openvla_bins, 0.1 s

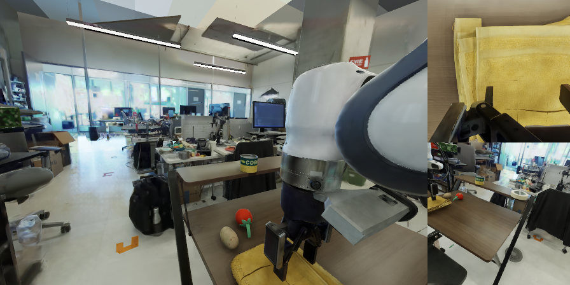R 152 232 298, -3 99 17, -90 4 -43, 76. Camera 340, 3 -98 -18

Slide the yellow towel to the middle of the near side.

128 128 128 128 128 128 218
